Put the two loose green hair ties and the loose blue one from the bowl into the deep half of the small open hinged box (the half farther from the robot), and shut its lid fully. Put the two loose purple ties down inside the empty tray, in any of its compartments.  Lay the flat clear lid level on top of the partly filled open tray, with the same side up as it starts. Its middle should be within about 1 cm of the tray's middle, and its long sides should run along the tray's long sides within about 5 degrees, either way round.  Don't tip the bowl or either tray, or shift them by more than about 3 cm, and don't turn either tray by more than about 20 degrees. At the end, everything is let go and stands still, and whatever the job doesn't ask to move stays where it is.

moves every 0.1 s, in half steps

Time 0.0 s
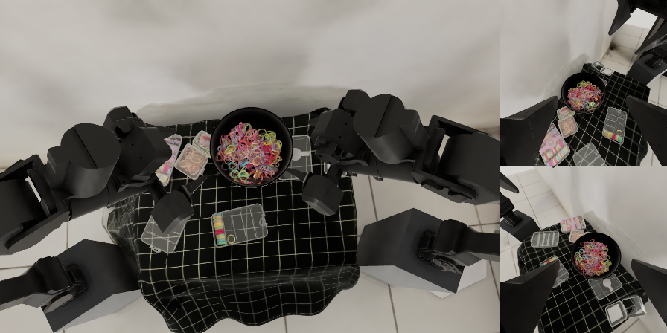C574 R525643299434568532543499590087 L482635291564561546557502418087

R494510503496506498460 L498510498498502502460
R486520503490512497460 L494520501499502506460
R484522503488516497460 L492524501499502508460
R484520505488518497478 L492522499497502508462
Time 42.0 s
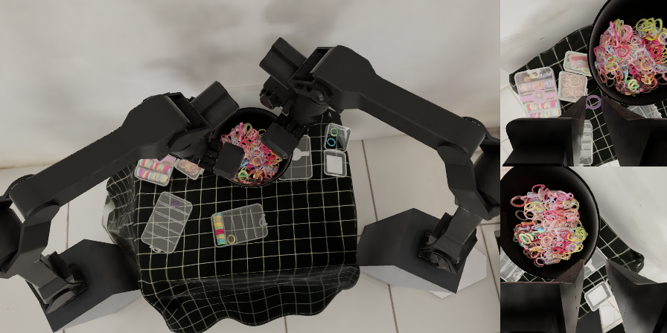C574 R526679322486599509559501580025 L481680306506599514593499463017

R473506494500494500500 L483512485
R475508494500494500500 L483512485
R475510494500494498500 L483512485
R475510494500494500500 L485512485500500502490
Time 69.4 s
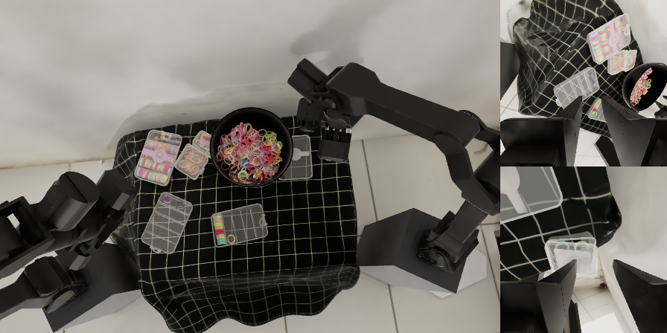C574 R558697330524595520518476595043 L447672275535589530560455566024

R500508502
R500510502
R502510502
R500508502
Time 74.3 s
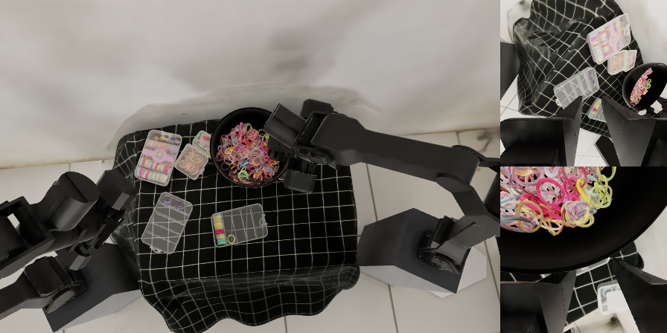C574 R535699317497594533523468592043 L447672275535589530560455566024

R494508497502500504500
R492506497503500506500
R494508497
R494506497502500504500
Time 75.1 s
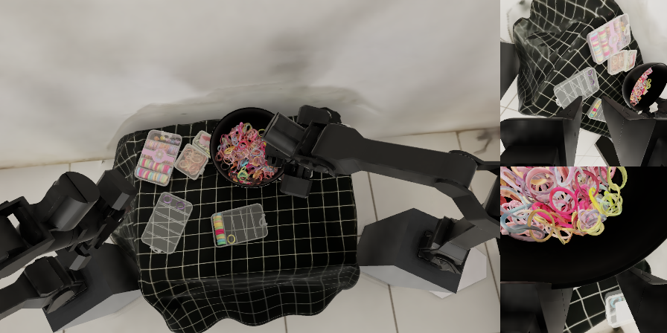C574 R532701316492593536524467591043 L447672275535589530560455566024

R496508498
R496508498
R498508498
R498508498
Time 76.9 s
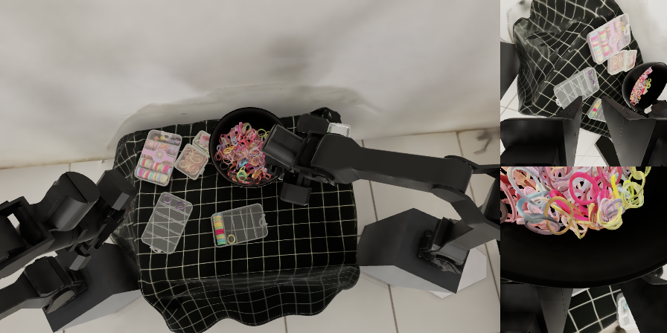C574 R532704312492593536524467591043 L447672275535589530560455566024

R503504492
R503504492
R503502492
R502504496
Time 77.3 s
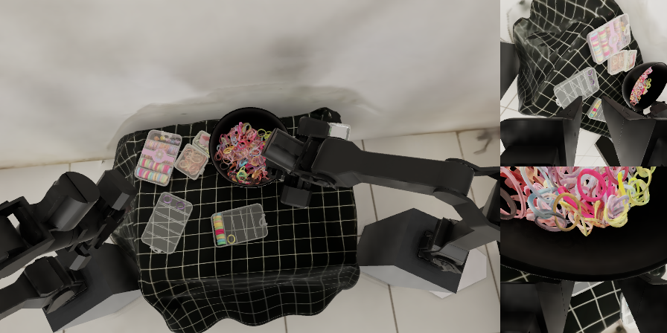C574 R532705311492593536524466591043 L447672275535589530560455566024

R502510498
R500508498
R502506498
R504506498
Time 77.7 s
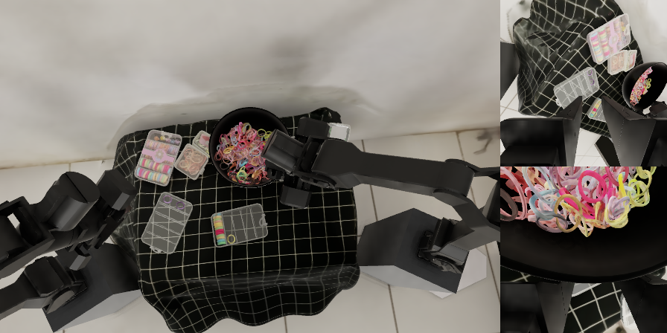C574 R532705311491592537524466591043 L447672275535589530560455566024

R502506498
R502504500
R504506498
R504506498
R504506498
R502506498
R502504498
R504504498
R505504488
R506504477
R508504471
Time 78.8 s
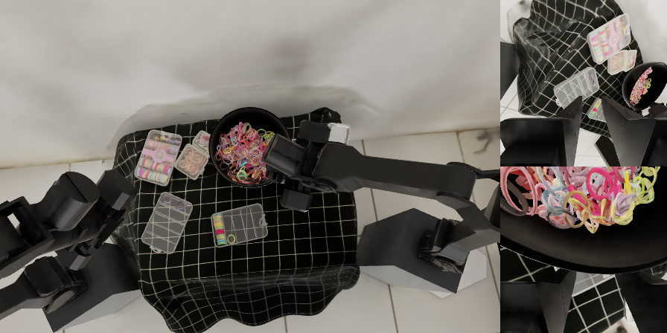C574 R532705310491592537525466591043 L447672275535589530560455566024

R510506471
R510506471
R510504471
R510506471
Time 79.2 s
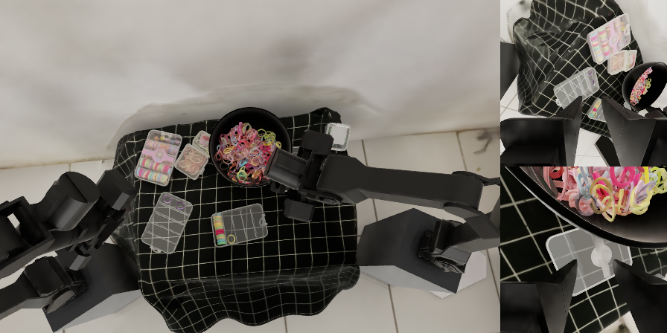C574 R534705304491592538525465591043 L447672275535589530560455566024

R510504471
R508506471
R508506471
R510506471496500498500
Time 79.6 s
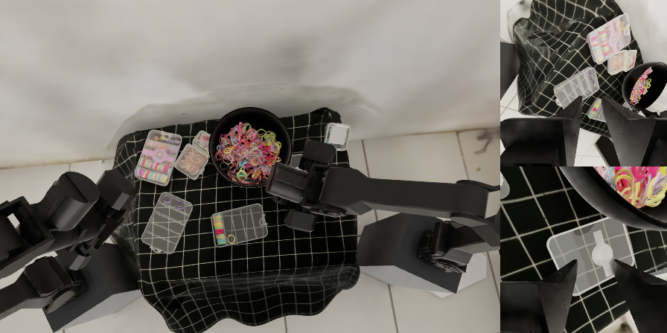C574 R535705299491592538525465591042 L447672275535589530560455566024

R510504471
R510504471
R510504471
R507504483
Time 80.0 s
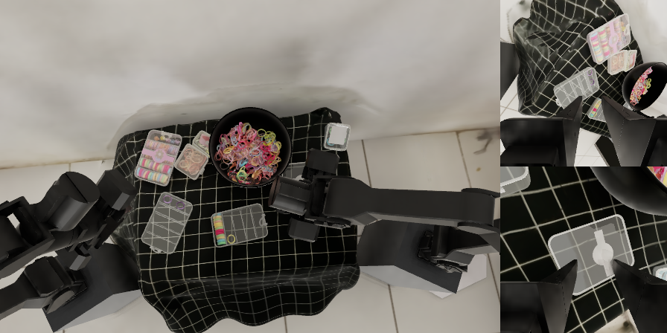C574 R536705294491593537525466591042 L447672275535589530560455566024

R507506483
R508504481
R506504479
R507506489
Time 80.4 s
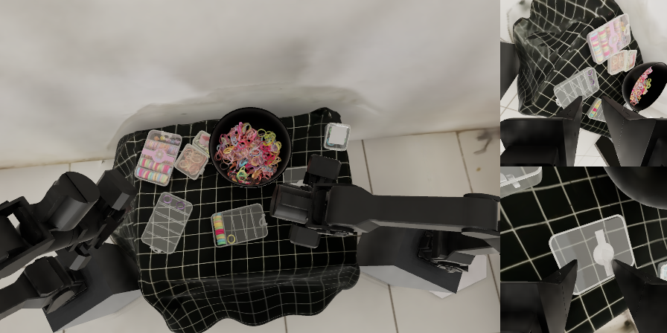C574 R537705291491592537525466591042 L447672275535589530560455566024

R504504496
R504500498
R502494498
R502490498
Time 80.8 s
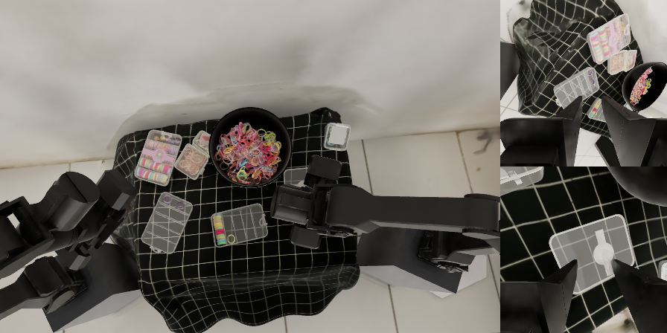C574 R537704290492593536524467591042 L447672275535589530560455566024

R502490500
R500492498496514502540
R499496494490528505540
R497496492488536505529
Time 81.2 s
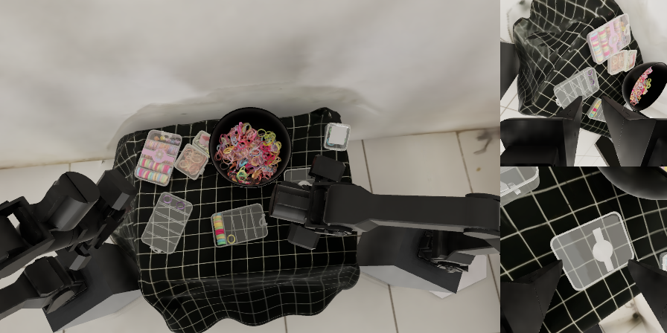C574 R537703290495594534536470588082 L447672275535589530560455566024

R497500490488536505507
R497500492490538505500
R499502490490538505500
R497502492488536505500
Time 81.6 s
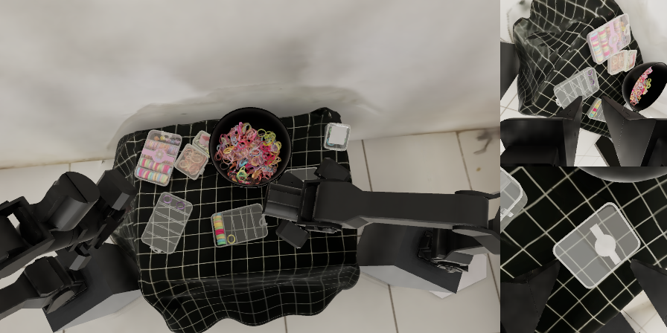C574 R537703288500596530556476579086 L447672275535589530560455566024

R499502494488536505500
R497500492490536505500
R499502492490536505500
R497502492489536507500
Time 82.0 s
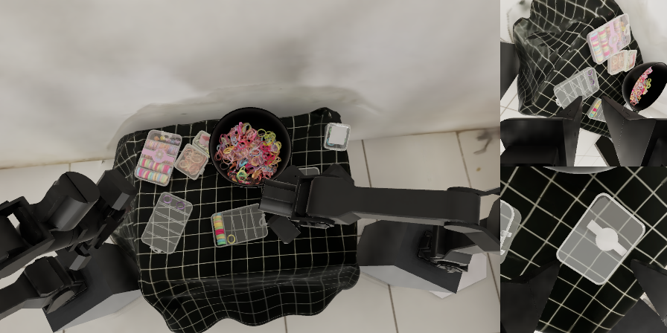C574 R537703286503597522577483561086 L447672275535589530560455566024

R499504492488538505500
R497504492490536505500
R497504492490536505500
R497502492488536505500
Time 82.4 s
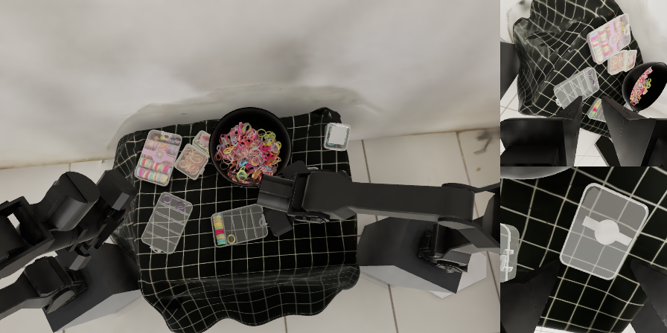C574 R537704285505599515591489540086 L447672275535589530560455566024

R499502494488536505500
R499504494488538505500
R499504492490536505500
R497506494488536505500
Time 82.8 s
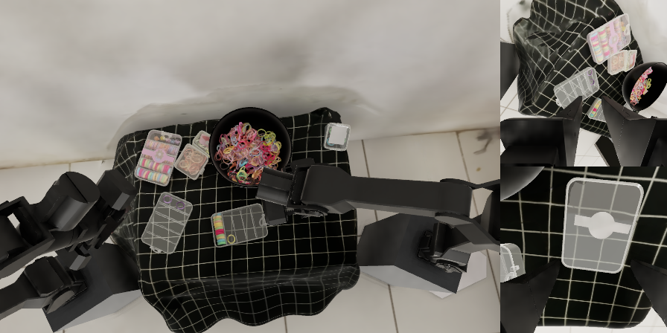C574 R537705284505600507599494516086 L447672275535589530560455566024

R498506498488536505500
R500504500494522503500
R500500498498508502500
hold
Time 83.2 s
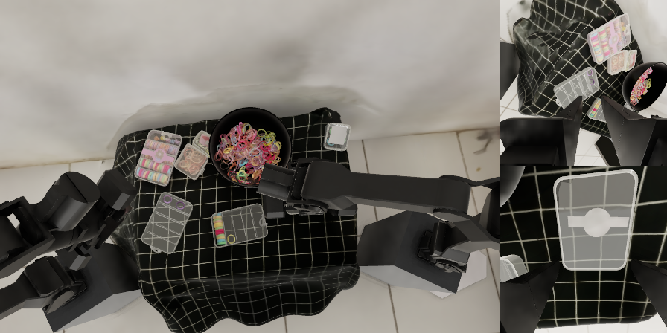C574 R537705283503600503600496503086 L447672275535589530560455566024

hold
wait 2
R500502498498498496500
R498504498495498494500
R498506496496498496500
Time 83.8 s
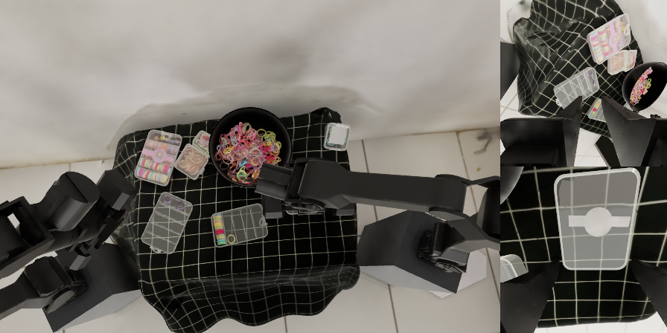C574 R536706283505600501600495504086 L447672275535589530560455566024

R500508498
R500506500
R500508500
R500510500
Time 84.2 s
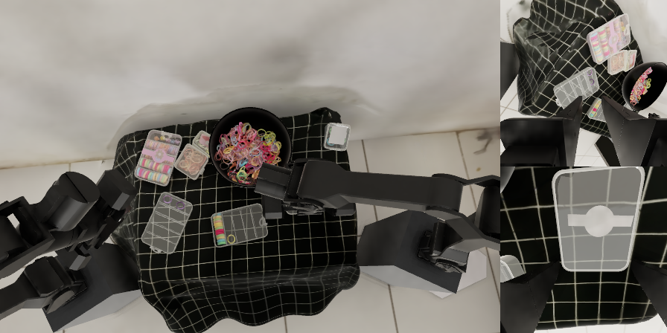C574 R536707283505600501600495504086 L447672275535589530560455566024

R500508500
hold
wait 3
R500504500499500494500
R502506500499500490500
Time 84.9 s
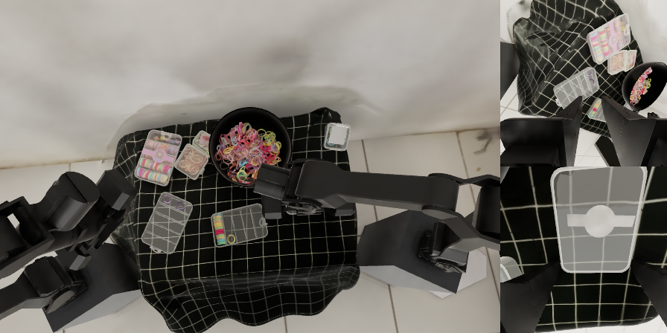C574 R536708283507600501600493504086 L447672275535589530560455566024

R500504498499500494486
R500502500500500498486
R502502500500500498493
R504502500500500498494
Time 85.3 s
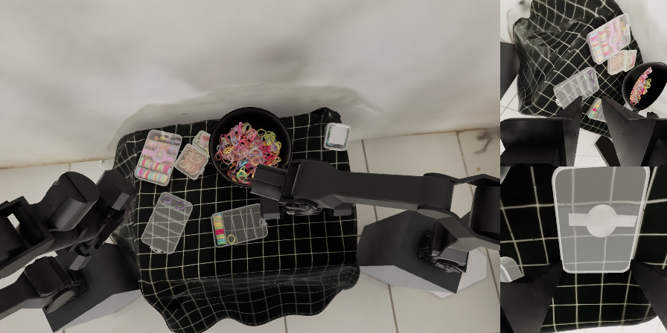C574 R536708283508600501600492504078 L447672275535589530560455566024

R502502500500502498494
R502502498500500498494
R502494502500500498504
R500488500
R500478500
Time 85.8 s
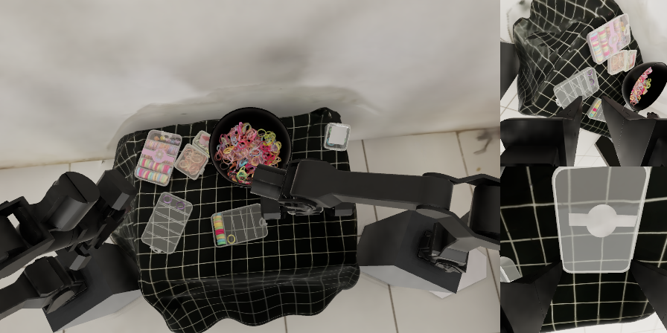C574 R537707283510599500599490504078 L447672275535589530560455566024

R498468500
R498476502
R498490500
hold
